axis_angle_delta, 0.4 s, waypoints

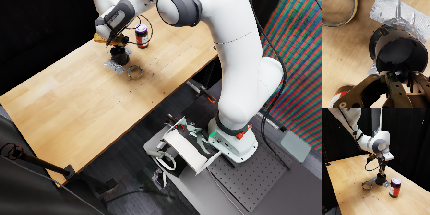R 667 104 76, 5 -6 -100, 77 64 0, 18. Camera -88 427 913, 36 -29 -89, -64 -77 -1

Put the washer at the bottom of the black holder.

position: 0.4 0.8 -3.2; rotation: 0.93 0.37 -0.01 0.8; gripper: 0.0
